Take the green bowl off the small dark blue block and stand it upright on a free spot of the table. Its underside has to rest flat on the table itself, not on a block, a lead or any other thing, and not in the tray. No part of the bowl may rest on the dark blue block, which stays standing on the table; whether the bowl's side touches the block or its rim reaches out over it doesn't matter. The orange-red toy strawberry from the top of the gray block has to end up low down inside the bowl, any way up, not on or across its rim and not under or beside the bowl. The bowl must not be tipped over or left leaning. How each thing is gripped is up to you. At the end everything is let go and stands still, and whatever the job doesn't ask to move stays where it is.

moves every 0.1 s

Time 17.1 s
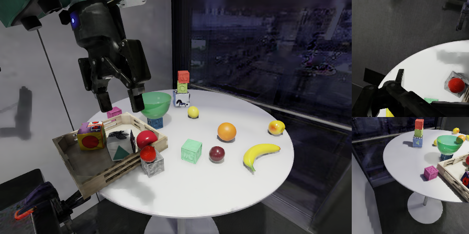C529 R478536316518596478418527551088e368445267

R498502513500500500460
R496504525500499500460
R492507549501499500460
R490509569502499500469
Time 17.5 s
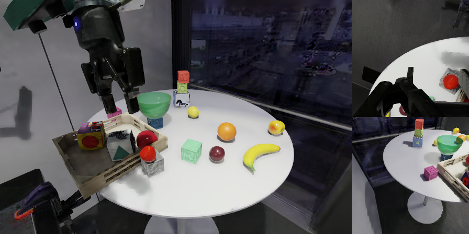C529 R476538323518596478417527550060e369445269

R490510583503499500480
R491511589503499500490
R493512590503499501500
R494513591504499501500
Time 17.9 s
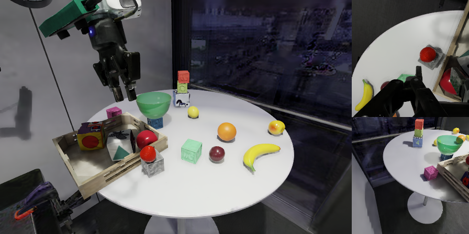C529 R470541347520596481416526547044e377443277

R494513592504498501500
R494513592504498501500
R493513592504498501500
R493513593504499501500
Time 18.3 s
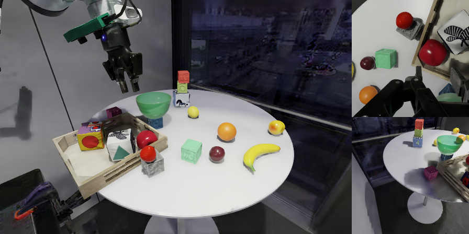C529 R467544369520597485414525545044e385443287

R492513594504499502500
R492513595503499502500
R493513594503499502500
R493513592
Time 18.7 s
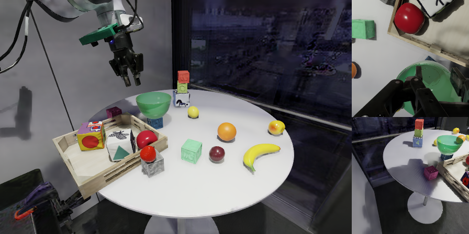C529 R461548399520598490412522542044e396447303

R496511577501500501500
R499509563
R504505539
R506500521
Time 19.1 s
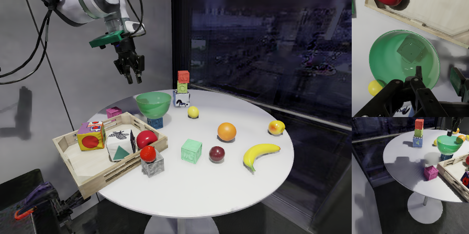C529 R459552416518598492411520542044e402452314

R507497509
R506495503
R504495501
R503496500
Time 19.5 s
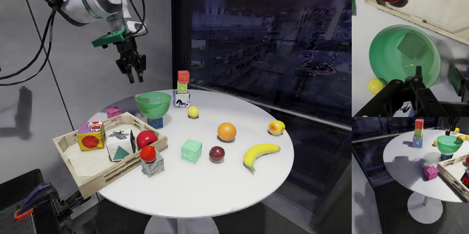C529 R460552418518598491412520542044e403453316

R502498500
hold
hold
hold
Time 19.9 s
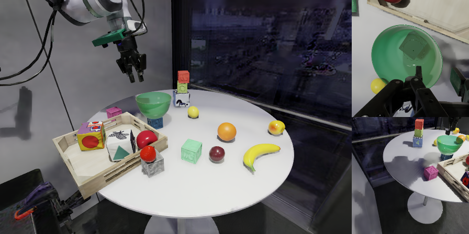C529 R460551418519598490412522543044e404454316

hold
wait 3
R500510503
R501520507
R501536510
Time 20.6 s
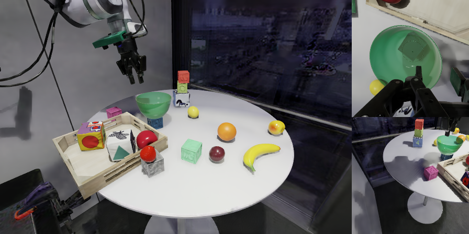C529 R460554418519598489412522543044e404455318

R502548513
R503549512
R503544509
R503533506
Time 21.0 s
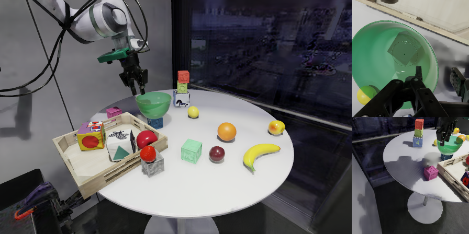C529 R460568420519598488412522542044e408459323

R503523503
R503513502
R502506501
R502502501
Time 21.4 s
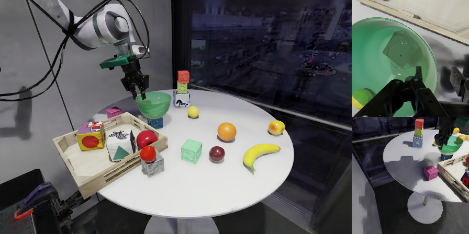C529 R460572421518598488412522542044e409461325

hold
R502501500
R502501500
R501501499
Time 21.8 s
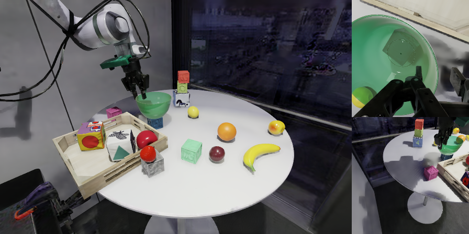C529 R460572422519598489412522543044e409461325

R500501497
R499500497
R499499497
R499497497
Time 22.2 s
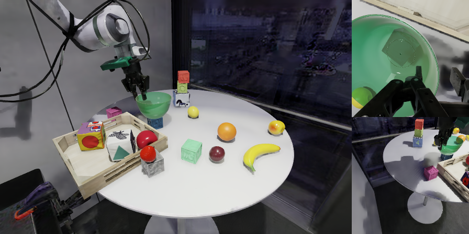C529 R461573422519598490412521543044e409460325

R499496498
R499497498
R499498499
hold
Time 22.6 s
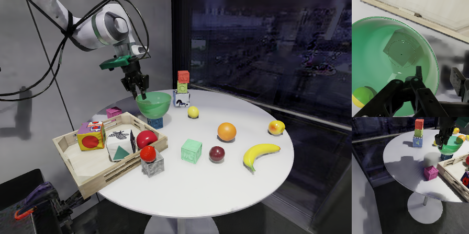C529 R460572421519598491412522543044e408460324

hold
hold
hold
R500501501500500500460
R500501501500500500460
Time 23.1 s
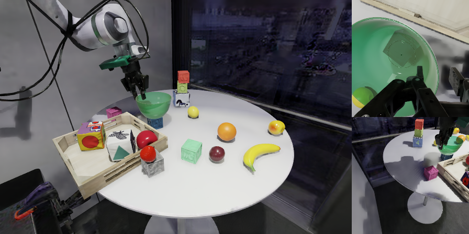C529 R460572421519598490412522543036e408460324

R500501501500500500460
R501501500500500500470
R501501500500500500480
R501501500500500500490
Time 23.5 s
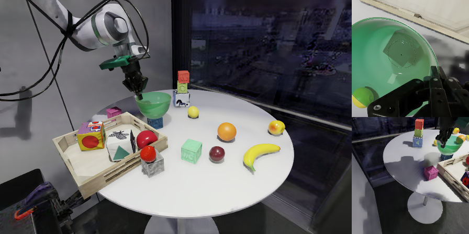C529 R460572421519598490412522543003e408460324

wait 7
R505489498
R509477496
R530475484
R549475472
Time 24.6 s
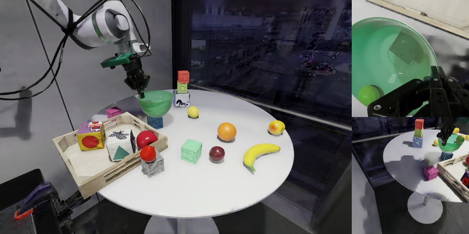C529 R463570420520597491413522544003e408459323

R563481461
R569488457
R565502460499498503498
R559513466500497503498
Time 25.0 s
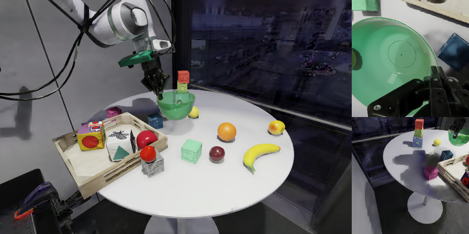C529 R487566406522597489414525545003e413458319

R538527481501497503498
R520538493501497503498
R505532502501497503498
R498520506501497503498
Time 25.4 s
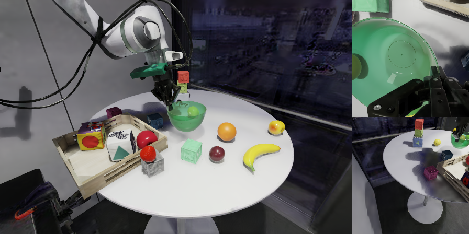C529 R494576401521597489413523544003e418461319

R498506506501497502498
R499498505
R499496505
R499496504
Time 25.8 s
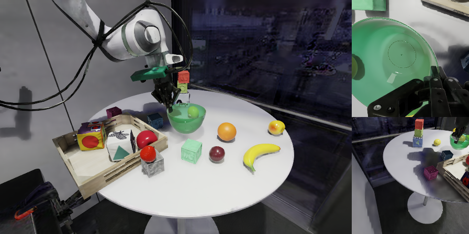C529 R494577402520597490413523544003e418462320

R499496504
R499496503
R499497502
R499498501
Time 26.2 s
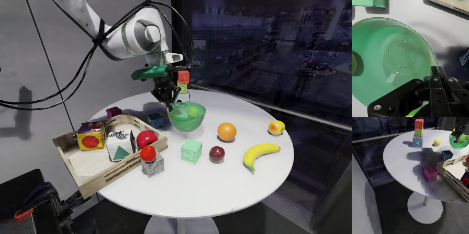C529 R494576403520598491412522542003e418462320

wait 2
R499500498
R499500498
R499500498
R499500498
hold
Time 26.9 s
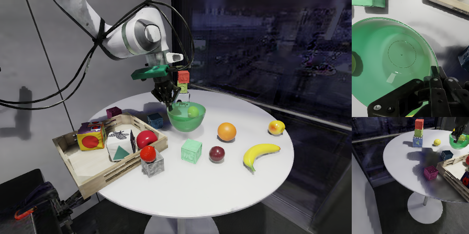C529 R494576403519598491412521542003e419462320

hold
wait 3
R500509500
R500518500
R500523500
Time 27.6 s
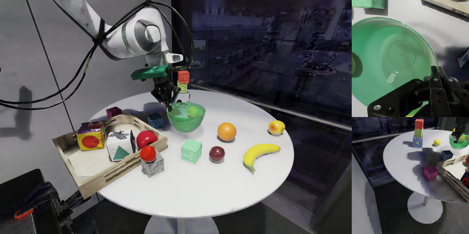C529 R494577402519598490412521542003e419462320

R501526500
R502525502
R504524503
R505518503
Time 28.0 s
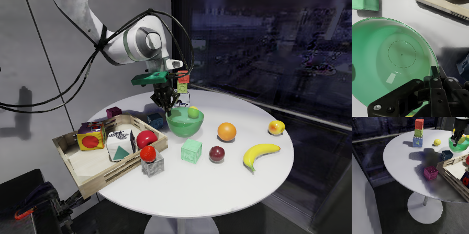C529 R493582402517598489411520542003e420464321

R505514503502501498498
R506510503502501497498
R506508503501501497498
R505507503501501497498
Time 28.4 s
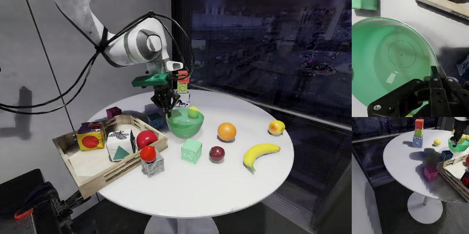C529 R493584402517598490411520542003e421464322

R505507503501501497498
R505507502
R503506501
R501503500
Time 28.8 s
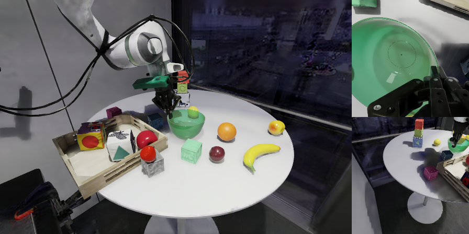C529 R494585402519598491412521543003e421465322

hold
hold
hold
hold
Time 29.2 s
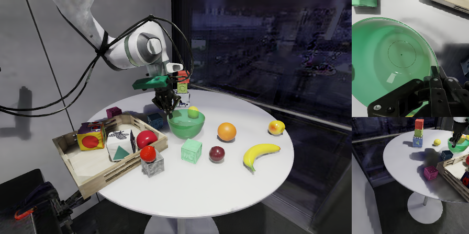C529 R494585403520598490412522543003e421465322

hold
R500500500500500500540
R500500500500500500540
R500500500500500500540
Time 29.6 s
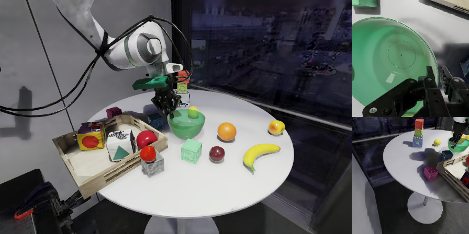C529 R494586402520598490412522543021e421465322

R500499500500500500540
R498486501500500500540
R495474502500500500531
R489454493501500501522
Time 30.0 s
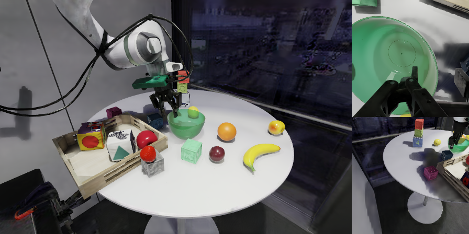C529 R494583403520597491412522543059e420464321

R483438481501500502512
R477445455501500506500
R472458431502499509500
R471475413503498511500
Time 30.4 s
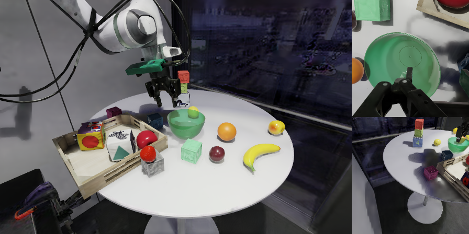C529 R492570393518598492413520545067e413456313

R471486405503498512500
R471490406505498511500
R470491410506497511500
R471490414507497509500
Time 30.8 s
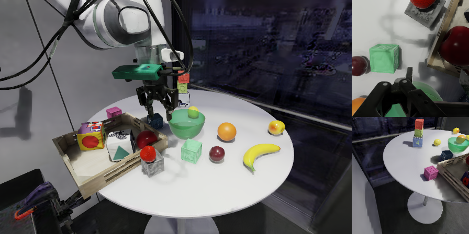C529 R487569366507600494412509546067e404448299

R472489417507497508500
R476489431506497506500
R479490445505497504500
R483491469504497503500
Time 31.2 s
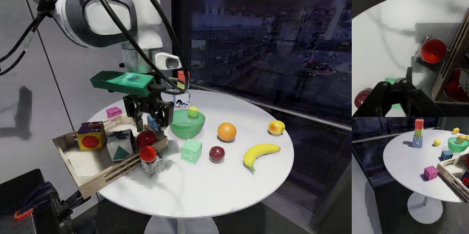C529 R483567344501600497411502546067e395444289

R487493486504497502500
R491494498504497501500
R494494502503497501500
R497494502503497501500
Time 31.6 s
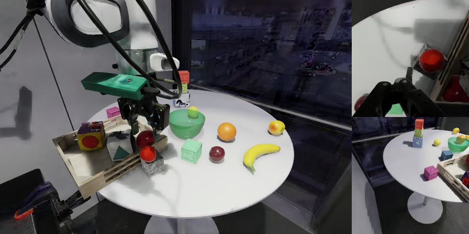C529 R481567342500600498411502546067e393443287

R497494503503497501500
R498495502502498500500
R498496500
R498498499
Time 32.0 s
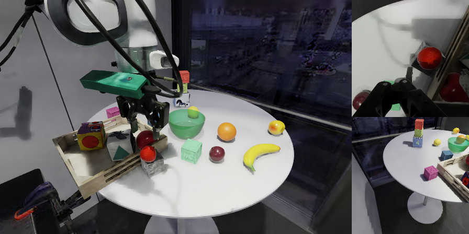C529 R480566342500600500410500544067e392443287

R499499500
hold
hold
hold
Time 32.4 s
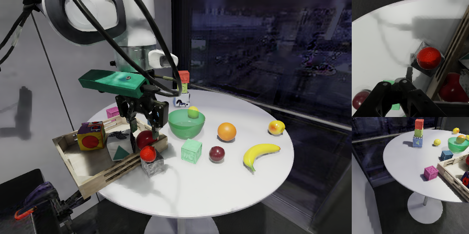C529 R480565342500600500410500544067e391443287

R500511500
R501521499
R501536500
R503548500
R504549501
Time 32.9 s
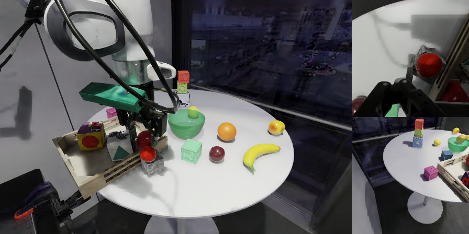C529 R479573341501600500410500544067e394444288

R505544502
R506535502
R506527503
R505517503
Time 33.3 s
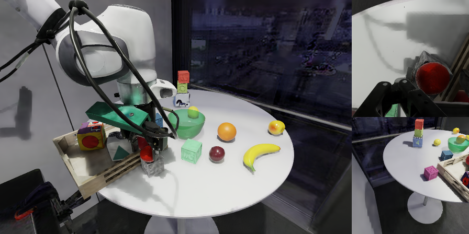C529 R479583341500600500410500544067e400445292

R505511502
R504506502
R504505502
R504504502
R504504502
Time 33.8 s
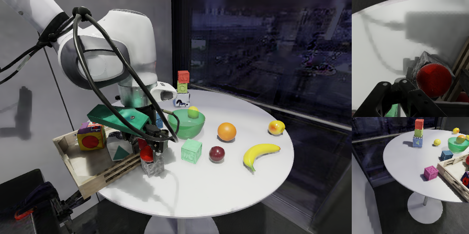C529 R479584341500600500410500544067e401445293

R504504502
R503504502
R503503501
R503501501
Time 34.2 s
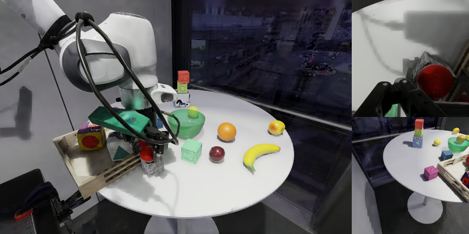C529 R480585342500600500410500544067e402446293

R503499501
R502499501
hold
hold
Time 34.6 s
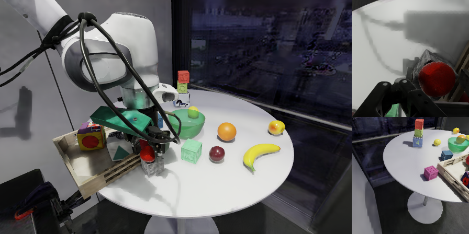C529 R480585342500600500410500544067e403446293

hold
hold
R499499499500500501460
R499499499500500501460
R499499499500500501460
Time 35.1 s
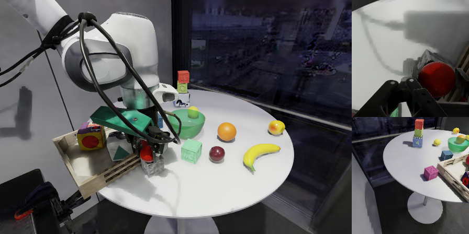C529 R480585342500600500410500544053e403446293

R499499499500500501460
R499499500500500501460
R499499500500500501460
R499500500500500500460
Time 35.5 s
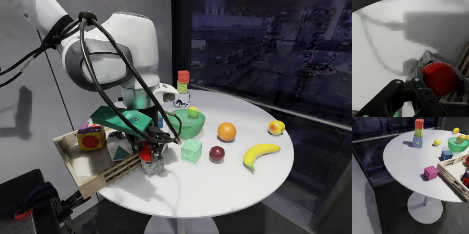C529 R481585342500600500410500544043e403446293

R499500501500500500460
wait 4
R500488500
R500477500
R506461512
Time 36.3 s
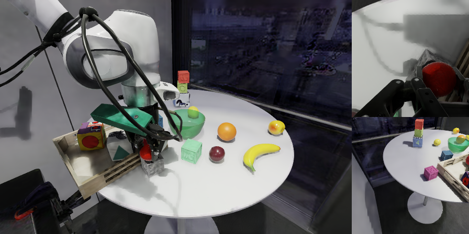C529 R481583342499600500410500544043e402446293

R513448523
R523456542
R531470557
R536487567
